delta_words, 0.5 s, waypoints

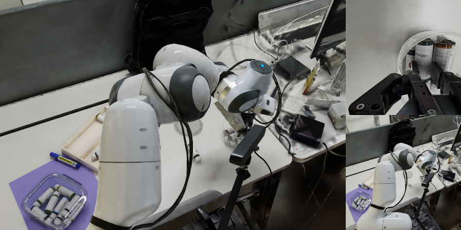R 258 948 756, -3 100 7, -44 -7 89, 20. Camera 1002, 0 75 66, 100 0 0

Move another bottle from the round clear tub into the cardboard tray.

R left 15 up 90 away 8 tipnear 1 cw 1 close 8
